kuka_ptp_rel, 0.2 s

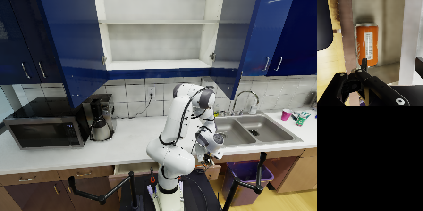R joints -41 23 -10 -144 93 160 -51, 267 -345 182, 37 -1 -93, 93 -2 37, 74. Camera -518 126 1120, 87 -12 -47, -14 -99 0

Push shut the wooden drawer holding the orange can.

PTP_REL {A1 -4.07, A2 -1.84, A3 -4.63, A4 -0.37, A5 -9.91, A6 -10.35, A7 0.61}
GRIP(72.1)
